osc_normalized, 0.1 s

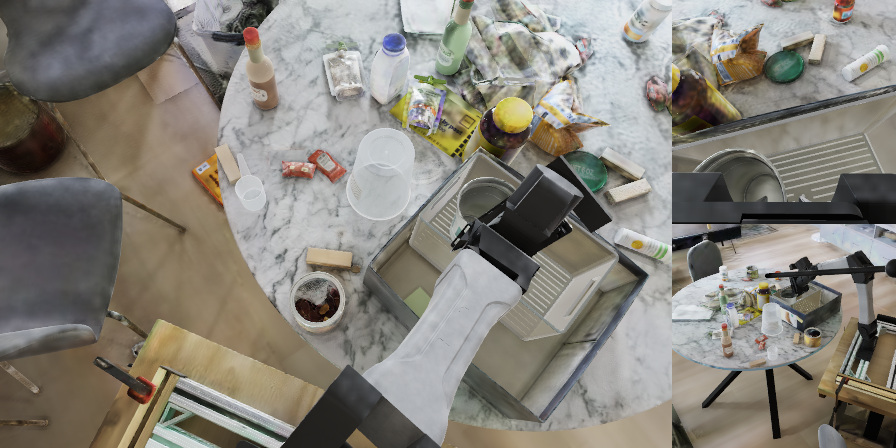R 450 -148 104, 64 -29 -71, -53 -84 -13, 30. Camera 143 -5 749, 32 14 -94, 39 -92 0

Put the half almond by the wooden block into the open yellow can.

[-0.005, 0.002, 0.019, 0.000, 0.000, 0.000, 0.20]
